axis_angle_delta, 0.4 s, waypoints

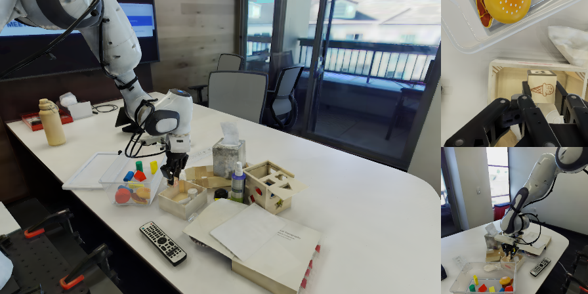R 591 92 100, -4 18 -98, 98 18 -1, 29. Camera 41 -599 649, 69 58 -43, 64 -77 -1

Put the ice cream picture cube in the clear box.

position: 0.1 4.4 7.8; rotation: -0.42 -0.16 0.89 5.7; gripper: 0.0
